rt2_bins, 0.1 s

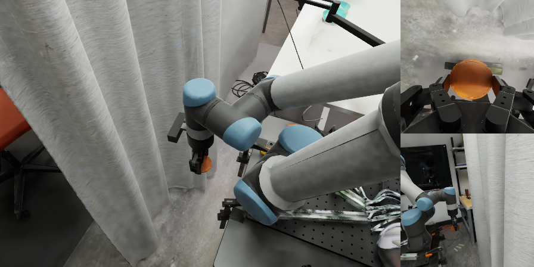R 252 42 69, -3 1 -100, 7 -100 -1, 63. Camera 96 429 734, 24 -58 -78, -92 -38 0

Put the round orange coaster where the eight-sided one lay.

0 118 144 128 128 128 139 97
